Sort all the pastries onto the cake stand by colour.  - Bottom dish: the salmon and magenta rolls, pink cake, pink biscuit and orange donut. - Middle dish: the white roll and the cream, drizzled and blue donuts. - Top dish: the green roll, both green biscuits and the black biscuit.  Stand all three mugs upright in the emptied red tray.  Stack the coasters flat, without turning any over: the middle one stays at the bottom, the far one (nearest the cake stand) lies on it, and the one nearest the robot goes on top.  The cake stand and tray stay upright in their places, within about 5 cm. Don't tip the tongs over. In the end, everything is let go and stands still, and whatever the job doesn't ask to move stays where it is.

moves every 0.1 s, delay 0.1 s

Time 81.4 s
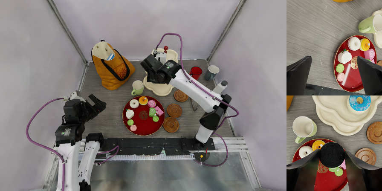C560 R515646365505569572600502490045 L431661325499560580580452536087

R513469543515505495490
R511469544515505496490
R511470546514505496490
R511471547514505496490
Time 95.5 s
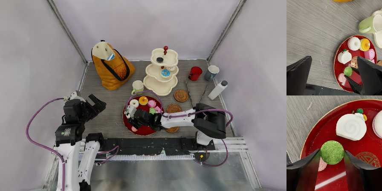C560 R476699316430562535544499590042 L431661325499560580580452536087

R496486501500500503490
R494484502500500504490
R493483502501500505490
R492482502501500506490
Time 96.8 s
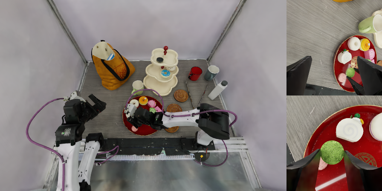C560 R476695318429560535544500590042 L431661325499560580580452536087

R527473523500500499490
R530476520
R530481518499498496490
R531484517499497495490
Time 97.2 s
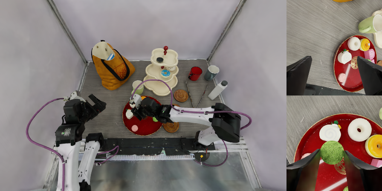C560 R483683327427556540548501588042 L431661325499560580580452536087

R531485516499497494490
R531483516498497494490
R530482516498497494490
R530483515498496495490
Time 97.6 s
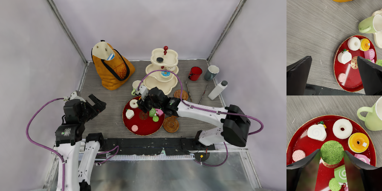C560 R491674336428555541550500587042 L431661325499560580580452536087

R530484514498496495490
R530486513497496494490
R529485513497496495490
R528484514497496495490
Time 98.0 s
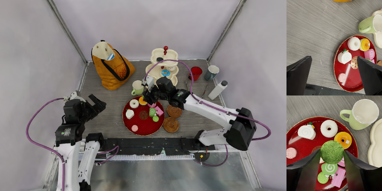C560 R500665344428555543551499586042 L431661325499560580580452536087

R528484513496496495490
R528484513496496495490
R527485512496495496490
R527489513495495496490
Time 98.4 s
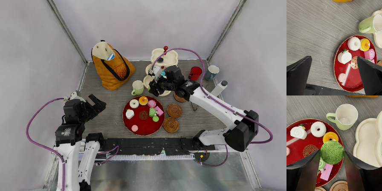C560 R508654353429554545552498585042 L431661325499560580580452536087

R526493513494495495490
R525495514493496495490
R524498515493496495490
R525500515492496496490
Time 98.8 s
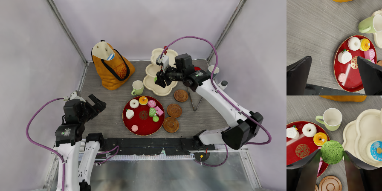C560 R517644361429552548553496584042 L431661325499560580580452536087

R525499516492496496490
R524499517492496497490
R523499518492496497490
R523501518492497498490
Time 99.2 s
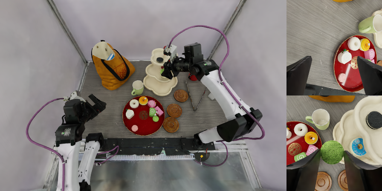C560 R526637370430552549555495583042 L431661325499560580580452536087

R524502518492497499490
R524505519492498499490
R524505520492498500490
R524508522492498500490
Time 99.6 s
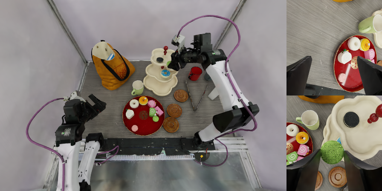C560 R536631379432551552557494582042 L431661325499560580580452536087

R524510524492499501490
R524515525492500501490
R524519526492501502490
R522521527492501502490
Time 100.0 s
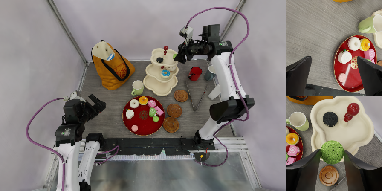C560 R545627389434550555561494579042 L431661325499560580580452536087

R522521530493501503490
R518521533494502503490
R514523535494502504490
R496525533493500503490
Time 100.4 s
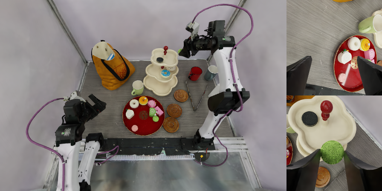C560 R554628400436549559565494575042 L431661325499560580580452536087

R481526532493499503490
R471530526492498503490
R469535520491499502490
R476531512492499501490
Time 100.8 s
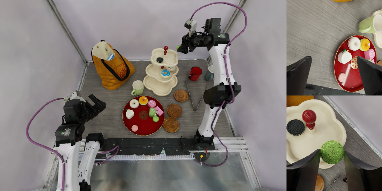C560 R552631410435547560566495575042 L431661325499560580580452536087

R483529512494501501490
R488527512495501501490
R490526510495501501490
R489533508493500500490
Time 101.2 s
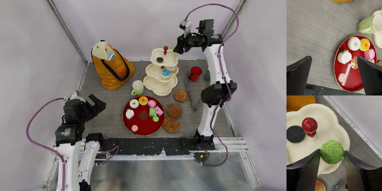C560 R548634413435547560566495575042 L431661325499560580580452536087

R489538506492500500490
R490541505492500500490
R492538504491500500490
R493531502493500500490
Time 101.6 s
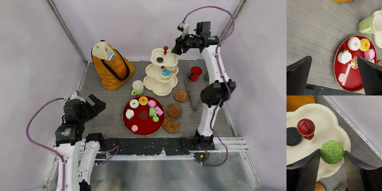C560 R546638415435548559566496575042 L431661325499560580580452536087

R493524502495500500490
R492527501495500500490
R492530499494500500490
R492525498494500500490
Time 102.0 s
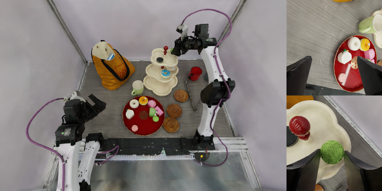C560 R546642416435548559566497575042 L431661325499560580580452536087

R493516497496500500490
R494510496497500501490
R494511496496499501490
R494511494495499500490
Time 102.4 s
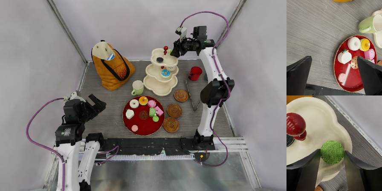C560 R546645417435548559566497575042 L431661325499560580580452536087

R494510493495499500490
R494509494496499500490
R496509494496500500490
R498508495496500500490
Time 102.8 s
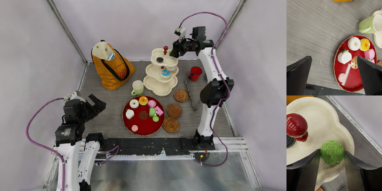C560 R544646417435549558566498575042 L431661325499560580580452536087

R501503497
R501498498
R501498499
R501497500
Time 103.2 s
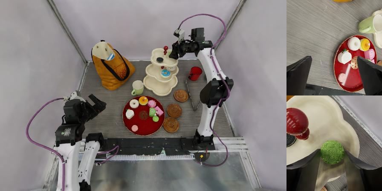C560 R544648415435551556566501575042 L431661325499560580580452536087

R501497500
R501497500
R501497500
R501497500
R501498501
hold
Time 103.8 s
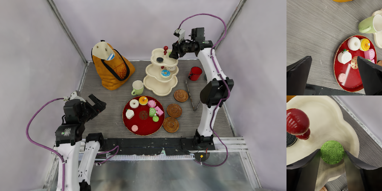C560 R544648415435551556566500575042 L431661325499560580580452536087

hold
hold
R501499501500500500514
R500499501500500500514
R500499501501500500513
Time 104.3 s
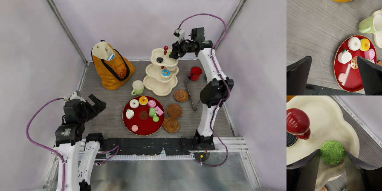C560 R544648415435551556566501575048 L431661325499560580580452536087

hold
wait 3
R502494499
R505488497
R511480491
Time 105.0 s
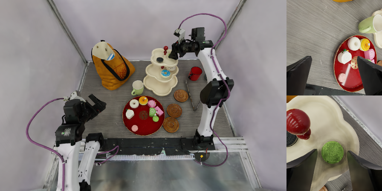C560 R544647415435551556566500575055 L431661325499560580580452536087

R516472485
R525473477
R531474470
R526478460499496500500
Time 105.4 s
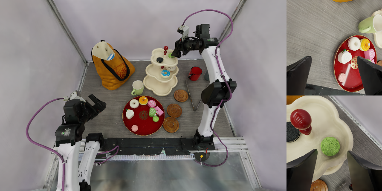C560 R549641413437550559568499574055 L431661325499560580580452536087

R520484454499494501500
R505497449497491501500
R494507447496489502500
R484513450497487502500
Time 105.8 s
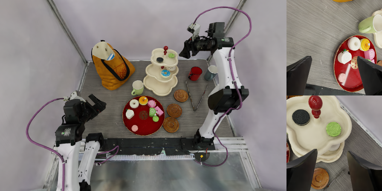C560 R556632400436549559567497575055 L431661325499560580580452536087

R479515453497487502500
R474513457499486502500
R471512460501486503500
R467514460501485503500
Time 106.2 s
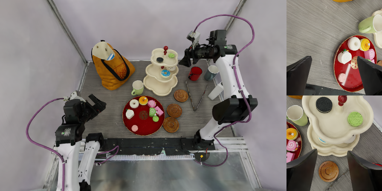C560 R553634386431550553560499580055 L431661325499560580580452536087

R468516461501485504500
R468517463501484504500
R468520465501483504500
R467523466500482504500
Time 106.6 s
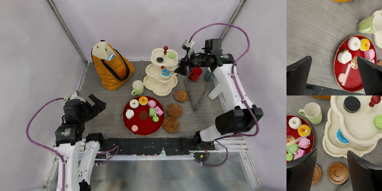C560 R544637373424548545550499586055 L431661325499560580580452536087

R467526467500481504500
R467528468500480504500
R467529468500479504500
R466531469500478504500
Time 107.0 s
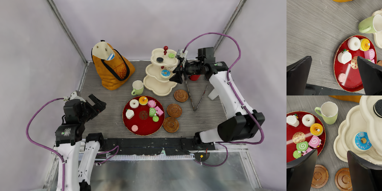C560 R536643363417546533537499593055 L431661325499560580580452536087

R466532469500477505500
R467533469500477505500
R467534470500477505500
R468534470500477506500
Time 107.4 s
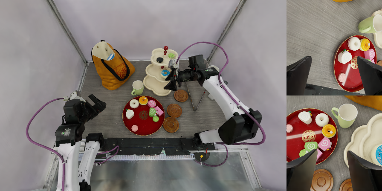C560 R527651355412544517518499598055 L431661325499560580580452536087

R467534470499476506500
R468537470498477506500
R468539469497477505500
R468541468495478505500
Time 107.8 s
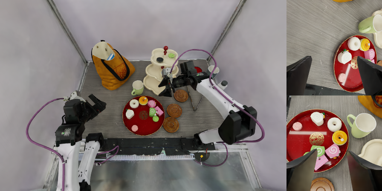C560 R518658347408540500498496600055 L431661325499560580580452536087

R469540467495478504500
R469539466495478505500
R470538464495479504500
R471538463494479504500
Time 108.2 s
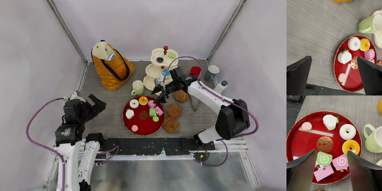C560 R508667339409538482479496598055 L431661325499560580580452536087

R472537462494480504500
R472536462493480504500
R473537460493480503500
R473535460492481503500
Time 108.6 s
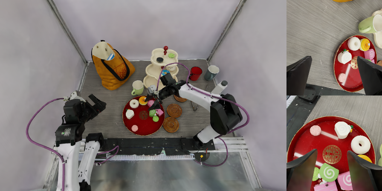C560 R499675330413536466462496592055 L431661325499560580580452536087

R474535460492481503500
R477532461492483503500
R481529464492485503500
R485525469493487502500
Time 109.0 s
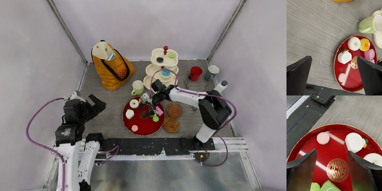C560 R490682320420534451447496585055 L431661325499560580580452536087

R492519477493490502500
R494519479493491500505
R495516481493492500505
R493515480493492500500
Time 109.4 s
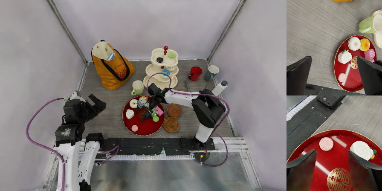C560 R487686315423533445441496580058 L431661325499560580580452536087

R493512482493493501500
R493511485493493501500
R494510486493494501500
R494510486493494501500
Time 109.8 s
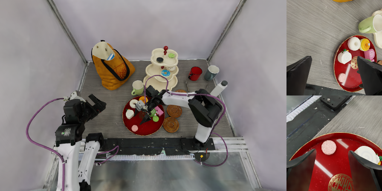C560 R485689312426532442437496578060 L431661325499560580580452536087

R495510485493494501500
R496508487493494500500
R498508489493495500500
R499506491494496500500
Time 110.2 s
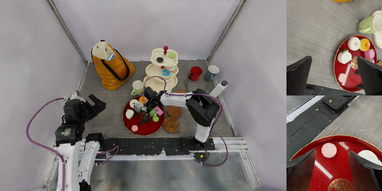C560 R483690311427531439435496576060 L431661325499560580580452536087

R502506490493497499500
R502507489493497499500
R502506489493497499500
R502507490493497499500
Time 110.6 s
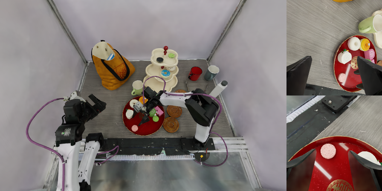C560 R483690311427530439435496575060 L431661325499560580580452536087

R502506493495498498500
R503504496497499499500
R502501498
R501499499
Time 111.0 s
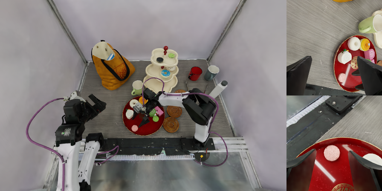C560 R483692309429528436433500574060 L431661325499560580580452536087

R502500499
hold
R498513497
R496525495
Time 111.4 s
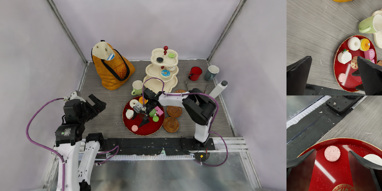C560 R483691309429528435433500574060 L431661325499560580580452536087

R496526495
R495530495
R494526498
R493524500
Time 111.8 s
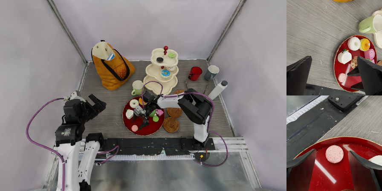C560 R482698306430527434432500573060 L431661325499560580580452536087

R494523500
R496518501501503499500
R497515501501503499500
R497514501501503498500
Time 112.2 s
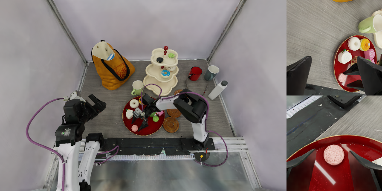C560 R481703305430526434432500573060 L431661325499560580580452536087

R497515501501503498500
R497517501501503498500
R498518501501503497500
R498516502501503497500
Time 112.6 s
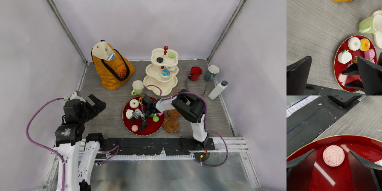C560 R480705304429526434432499573060 L431661325499560580580452536087

R499513502501503497500
R500510503502503498500
R500509503502503498500
R500509503502503497500
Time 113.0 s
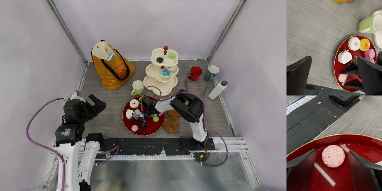C560 R479707304429525434432499573060 L431661325499560580580452536087

R500509503501503497500
R501508502501502497500
R501507502501502498500
R501504501
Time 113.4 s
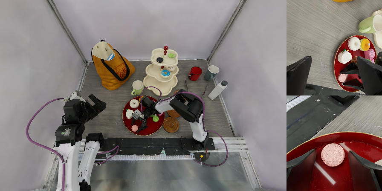C560 R480708305429527435433500574060 L431661325499560580580452536087

hold
hold
hold
R500500500500500499467
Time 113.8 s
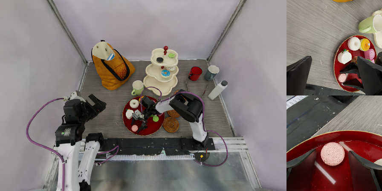C560 R480709305428527436434500575060 L431661325499560580580452536087

R500501500500500499467
R500500500500500499475
R501500500500500499486
R501500500500500499486
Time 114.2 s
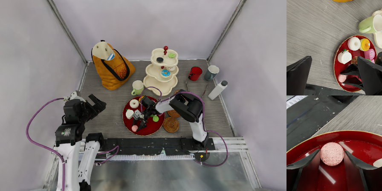C560 R479709305428527436434500575042 L431661325499560580580452536087

R501500500500500499486
R501495501
R501489502
R502478503
R502468505
R501457507
R497448510502500505490
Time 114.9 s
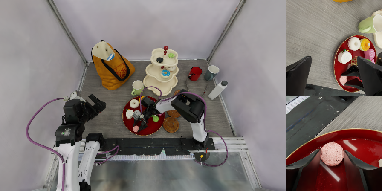C560 R482707304430530436434506575042 L431661325499560580580452537087

R495455510503499507490
R495466509502499507490
R496478508502499506490
R496482506501500506490
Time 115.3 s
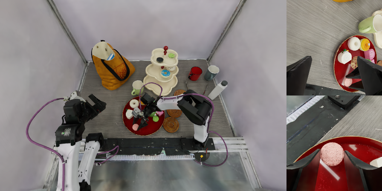C560 R482700304430531436434505575042 L431661325499560580580452537087

R494482507502500507490
R493481508502500508490
R493481508502500508490
R493482506502499507490
